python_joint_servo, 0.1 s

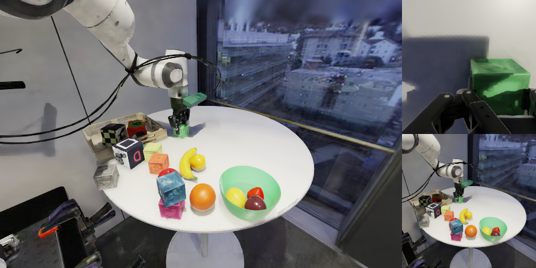R joints 4 41 12 -91 -10 131 -86, 675 163 30, 0 0 -100, -96 -28 0, 48. Camera 255 -418 399, 60 63 -48, 72 -69 -1
arm.servo_j([0.067, 0.714, 0.205, -1.594, -0.168, 2.292, -1.502])
arm.gripper.move(0.048)

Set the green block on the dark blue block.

arm.servo_j([0.059, 0.635, 0.215, -1.598, -0.153, 2.219, -1.509])
arm.gripper.move(0.009)
